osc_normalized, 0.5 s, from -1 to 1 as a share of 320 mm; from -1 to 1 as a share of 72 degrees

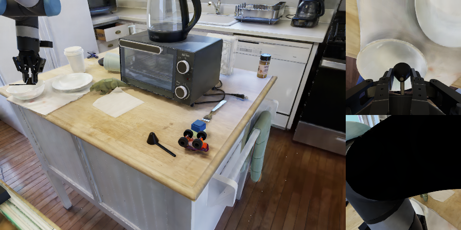R 386 365 75, -38 -14 -92, 35 -94 0, 29. Camera 2 -557 419, 70 45 -55, 53 -85 -2

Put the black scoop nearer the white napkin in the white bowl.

[0.002, 0.001, -0.034, -0.003, 0.002, 0.000, 0.01]
